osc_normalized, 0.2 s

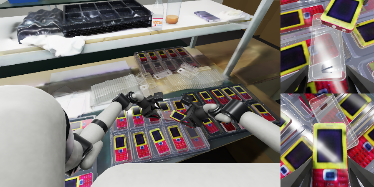R 454 -158 86, 30 49 -82, 85 -53 -1, 52. L 509 -40 57, -10 -76 -64, -99 14 -1, 54. Base. Camera 65 59 660, 70 0 -72, 0 -100 0

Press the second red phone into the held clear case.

[0.077, 0.020, 0.004, -0.017, -0.002, 0.220, -0.01, 0.000, 0.000, 0.000, 0.000, 0.000, 0.000, -0.05, 0.000, 0.000, 0.000]
